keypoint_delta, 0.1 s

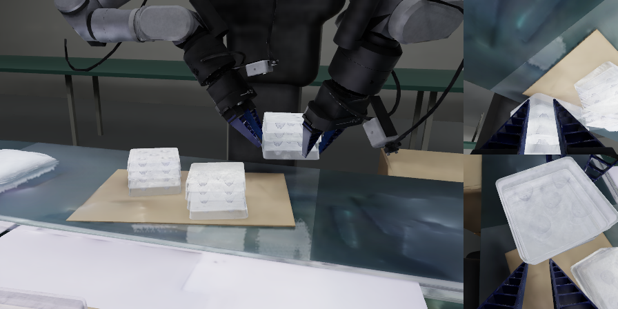R 63 217 766, 61 74 -28, -42 1 -91, 33. L 154 213 677, -23 91 35, -83 1 -56, 36. Camera 318, 0 31 95, 100 -1 0

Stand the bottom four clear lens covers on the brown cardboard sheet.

R474495517500498494504498503 L472495521500499503494500497
